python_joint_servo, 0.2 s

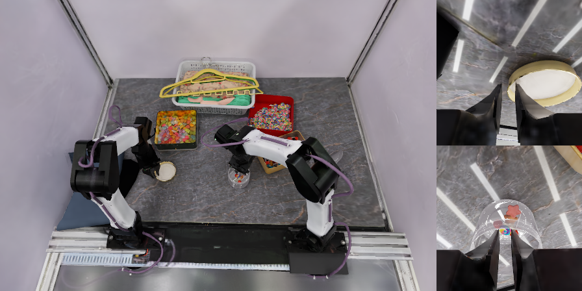R joints 46 110 76 -53 15 74, 249 -55 48, 23 -12 -97, -47 -88 0, 12. L joints -2 99 55 -46 0 -28, 250 281 19, 0 0 -100, 45 -89 -1, 15. Camera -182 -24 989, 50 5 -87, 3 -100 -4
right.servo_j([0.799, 1.920, 1.332, -0.924, 0.262, 1.295])
right.gripper.move(0.012)
left.servo_j([-0.035, 1.734, 0.962, -0.796, -0.005, -0.497])
left.gripper.move(0.015)

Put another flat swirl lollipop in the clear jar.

right.servo_j([0.795, 1.863, 1.332, -0.942, 0.260, 1.292])
